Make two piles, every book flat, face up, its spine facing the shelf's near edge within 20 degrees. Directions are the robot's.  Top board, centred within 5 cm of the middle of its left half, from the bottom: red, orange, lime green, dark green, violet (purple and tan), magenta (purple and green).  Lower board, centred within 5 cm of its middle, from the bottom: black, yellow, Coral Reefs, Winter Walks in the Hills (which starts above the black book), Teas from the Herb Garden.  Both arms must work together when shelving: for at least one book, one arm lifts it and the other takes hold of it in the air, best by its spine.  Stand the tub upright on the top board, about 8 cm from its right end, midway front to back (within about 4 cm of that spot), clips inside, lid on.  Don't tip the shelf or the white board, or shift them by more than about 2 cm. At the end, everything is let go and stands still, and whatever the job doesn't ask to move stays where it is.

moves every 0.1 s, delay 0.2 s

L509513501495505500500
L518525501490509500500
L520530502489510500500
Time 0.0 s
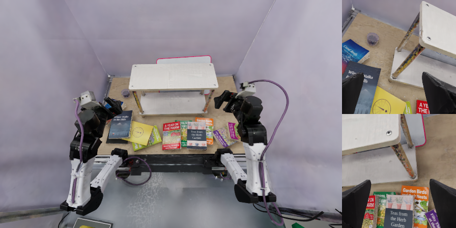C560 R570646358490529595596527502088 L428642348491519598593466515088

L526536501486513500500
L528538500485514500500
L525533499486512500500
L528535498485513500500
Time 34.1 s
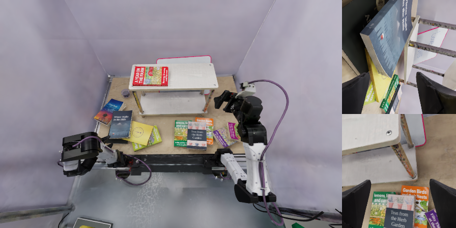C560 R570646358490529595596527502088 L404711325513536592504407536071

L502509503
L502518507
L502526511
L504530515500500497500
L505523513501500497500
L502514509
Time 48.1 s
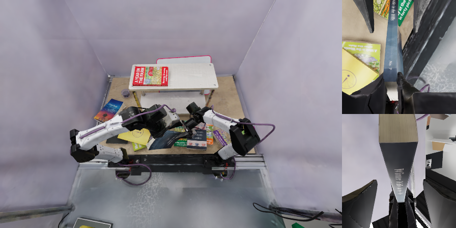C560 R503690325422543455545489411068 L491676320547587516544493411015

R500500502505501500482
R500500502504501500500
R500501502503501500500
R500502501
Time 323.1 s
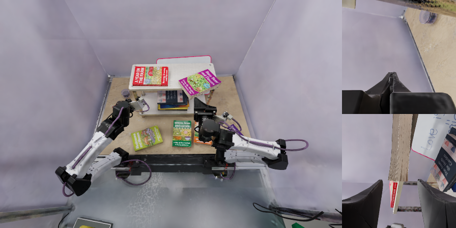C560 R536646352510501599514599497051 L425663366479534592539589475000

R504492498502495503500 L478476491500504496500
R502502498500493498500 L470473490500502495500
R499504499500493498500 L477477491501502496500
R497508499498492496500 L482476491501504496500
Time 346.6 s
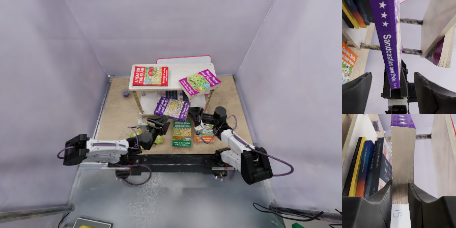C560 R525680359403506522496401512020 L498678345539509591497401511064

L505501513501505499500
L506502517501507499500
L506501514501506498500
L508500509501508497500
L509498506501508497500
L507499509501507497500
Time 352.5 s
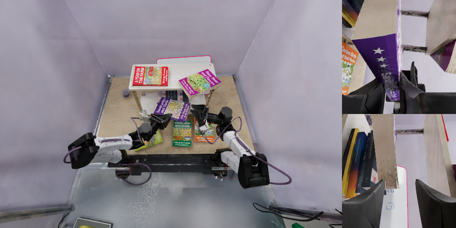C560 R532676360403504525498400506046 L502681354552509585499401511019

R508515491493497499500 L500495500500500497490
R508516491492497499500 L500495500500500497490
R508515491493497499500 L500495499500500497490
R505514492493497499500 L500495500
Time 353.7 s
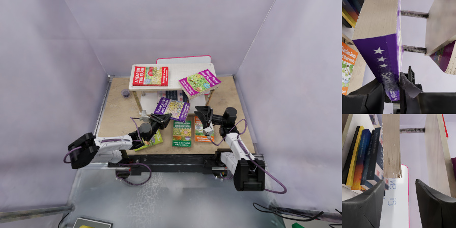C560 R537677357403505523496400507046 L501681354551509585498401512019

R500503499 L500498500
R500502500
hold
hold
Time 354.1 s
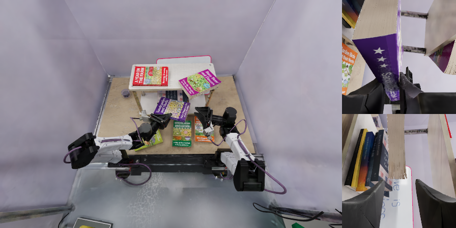C560 R537679357403506522496401511046 L501681354551509585498401511019

hold
R508495504499507500500 L503491513502494501490
R516490508497514499500 L506483525503488501490
R519489509496515499500 L507482529503487501490
R522487511494518499500 L508485536502484503490
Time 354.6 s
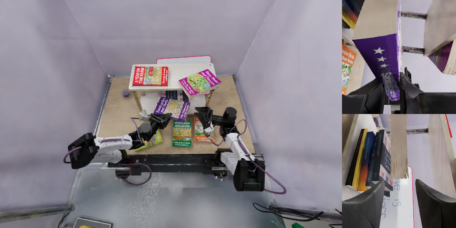C560 R538678357403506524496401511046 L502679356548507587496401510019

R524488513492520500500 L505493540501482505490
R523491513491520500500 L504498539501483506490
R525490513491522501500 L503503543500482507490
R528488512491523501500 L501507545500481507490
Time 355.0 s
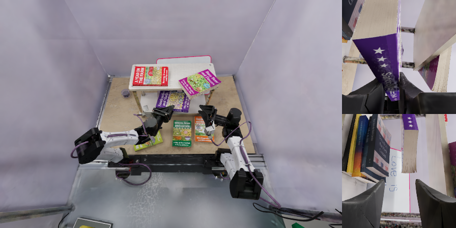C560 R543674358407507537497401512046 L505672365537504593494400507019

R525489511492521501500 L501507539500484506490
R529488511491523501500 L500522529500489505490
R531489510491524501500 L497537519500494505490
R527490509493521501500 L497536512500497504490
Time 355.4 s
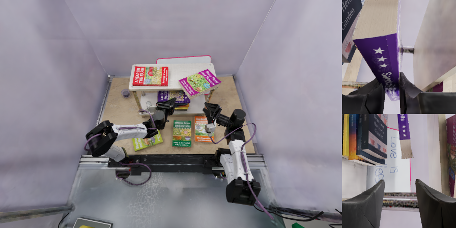C560 R550670360416510554499402518046 L507672377521504598495400505019

R530487508493522501500 L497542510499499505490
R533488507492524502500 L496544508498500505490
R539483506492528502500 L497545508499500505490
R542480504493530502500 L497549509498500506490
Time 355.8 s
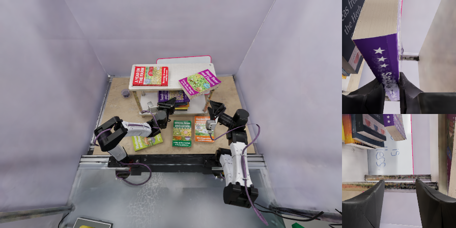C560 R558667362428514568503403524046 L507679381517502598494400503019

R543482503492531502500 L498540504498501506490
R546483502492532502500 L498528501498502505490
R547484500492532502500 L498517498498502504490
R548483499492532502500 L498515498498502504490
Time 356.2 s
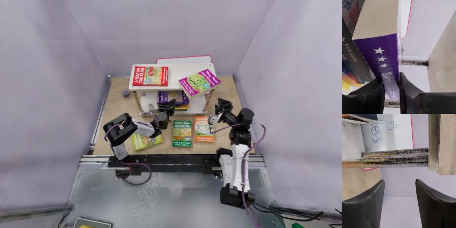C560 R568662363447519583510404528046 L506688384515503599495400504019

R549484498492532502500 L498518498497502506490
R549484498492532502500 L498519498497502506490
R550486497492532502500 L498518498497502506490
R550485495493533502500 L499515499498501505490
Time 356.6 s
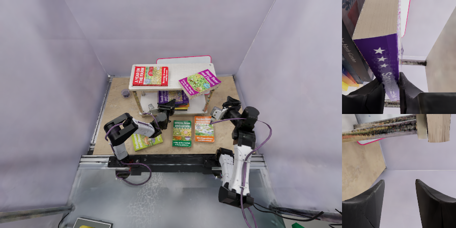C560 R580656362471525592517406530046 L506688384516502599494400503019

R538488495496525501500 L500511499498501504490
R536487494497524501500 L501507500
R533487494498522501500 L500503500
R533483495499522501500
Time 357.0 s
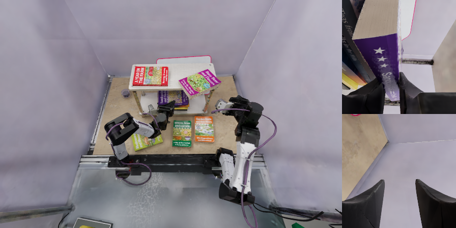C560 R590654361492532594525409533046 L506691383517504598498400505019

R526484497500517500500 L499502500
R523486497501515500500
R521487496501514500500
R520485496502514500500
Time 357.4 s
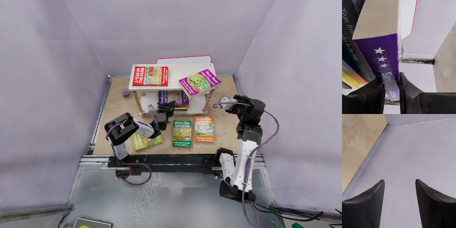C560 R597653361505536593529410533046 L506691383518505598499400505019

R519483497503513500500
R517484497503512500500
R517484497503511500500
R516484497503511500500
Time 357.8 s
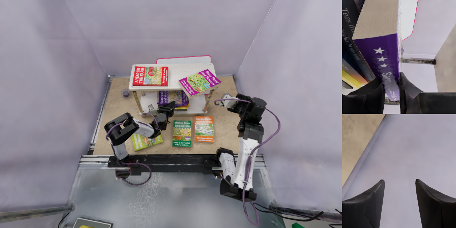C560 R600652360513538591531411533046 L506692383518505598499400506019

R514484498504510500500
R511485499504508500500
R508486499504506500500
R506486500505505500500
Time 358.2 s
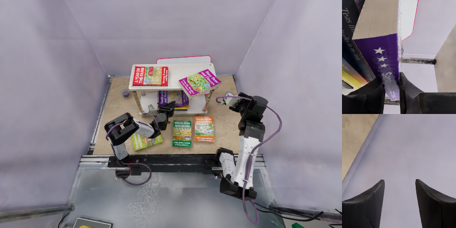C560 R603651359518540590533411533046 L506692383518505598499400506019

R506486500505505500500
R506486500505505500500
R505487501505504500500
R503489501505502499500
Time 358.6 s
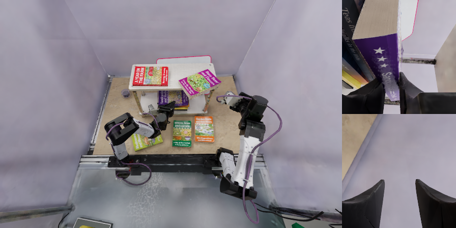C560 R604651359521540589534412532046 L506692383518505598499400506019

R502493502504501499500
R501495502
R500497501
hold
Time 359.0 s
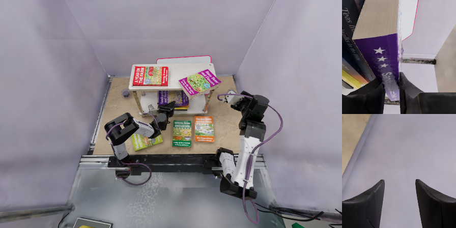C560 R605648359523537590535411528046 L506692383518505598499400506019

hold
R499502500
R499503500
R499504500
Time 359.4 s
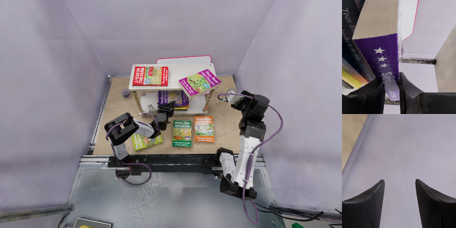C560 R605647359523535591535410526046 L506692383518505598499400506019

R500504500
R500504500
R500505500
R499504501
R499503501
hold
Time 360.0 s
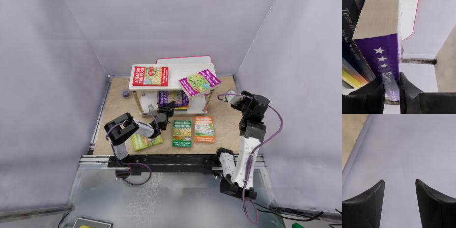C560 R605647359523535591535410526046 L506692383518505598499400506019

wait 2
R500509498498506506500 L500499501500500500507
R500518497498511512500
R498526496497516518500 L500500502500500500514
R500533494496520522500 L500500502500500500513
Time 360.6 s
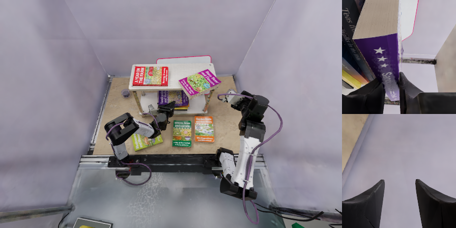C560 R605648359524536590536410526046 L506692383518505598499400506019

R500535492495522523495 L500500503500500499527
R500537491495524523495 L500500503500500500517
R499537490495524522495 L500502488500500500512
R498536489495524521500 L501503473
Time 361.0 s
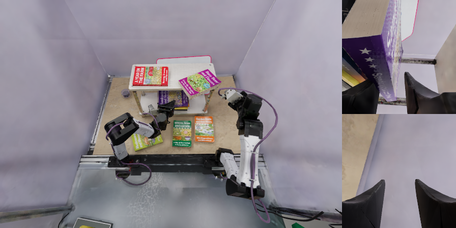C560 R603656359530543585557421520041 L506692383517505598499400506047

R500529489496520517500 L501504468
R499528489496520516500 L504496461
R497529489497520516500 L505488460
R496526490497517514500 L502488467
